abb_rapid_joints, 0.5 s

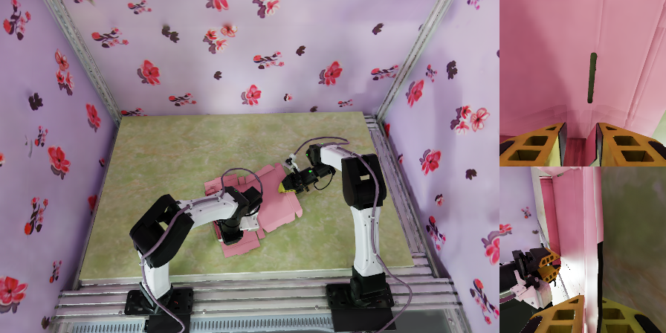R joints 9 134 93 -65 -63 -18, 355 -93 53, -27 86 -43, 13 -41 -90, 2. L joints -48 105 64 -55 -4 24, 201 99 23, -3 13 -99, -95 -31 -1, 23. Camera -150 43 986, 55 -2 -84, -3 -100 1
T_ROB_R: MoveAbsJ [9.3,134.0,92.6,-64.8,-63.2,-17.7], vmax, fine, tool0;
T_ROB_R: g_MoveTo 1.6;
T_ROB_L: MoveAbsJ [-48.0,105.1,64.4,-55.1,-3.7,23.8], vmax, fine, tool0;
T_ROB_L: g_MoveTo 23.2;

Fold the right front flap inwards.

T_ROB_R: g_MoveTo 0.0;
T_ROB_L: MoveAbsJ [-47.5,101.4,60.6,-51.5,-2.9,24.4], vmax, fine, tool0;
T_ROB_L: g_MoveTo 9.0;
